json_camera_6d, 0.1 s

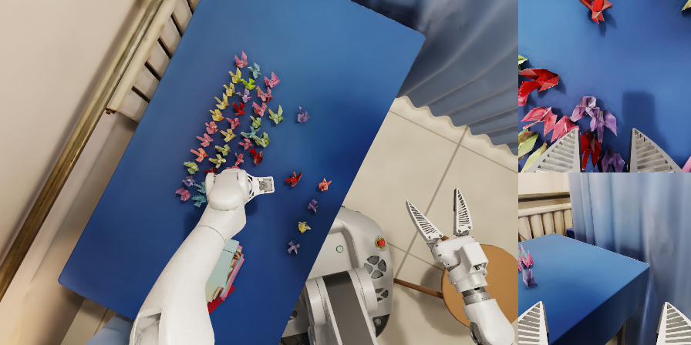R 453 67 1053, -22 -88 42, 97 -24 0, 119. L -57 48 1163, 1 5 100, 10 99 -5, 53. Camera 1269, -1 -5 -100
{"right": {"position": [0.453, 0.067, 1.053], "rotation": [-0.098, -0.411, -0.907, 0.971, -0.238, 0.003], "gripper": 0.119}, "left": {"position": [-0.057, 0.048, 1.163], "rotation": [0.995, -0.103, -0.009, 0.102, 0.993, -0.051], "gripper": 0.053}}

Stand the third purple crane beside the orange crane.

{"right": {"position": [0.453, 0.067, 1.053], "rotation": [-0.098, -0.411, -0.907, 0.971, -0.238, 0.003], "gripper": 0.119}, "left": {"position": [-0.061, 0.046, 1.164], "rotation": [0.995, -0.096, -0.004, 0.096, 0.994, -0.048], "gripper": 0.053}}
